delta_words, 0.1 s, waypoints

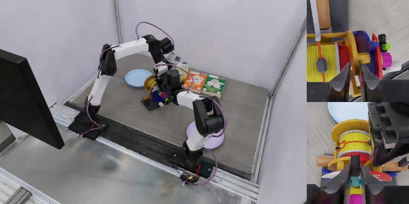R 29 781 985, -45 21 87, 84 -22 49, 11. L 53 815 1045, 38 92 1, 52 -21 -83, 8. Camera 1006, 0 69 73, 100 0 0

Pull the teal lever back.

R left 22 down 9 near 17 tipaway 14 cw 1 tipright 22 close 11 L left 12 down 27 near 2 tipnear 2 ccw 1 tipleft 6 close 8
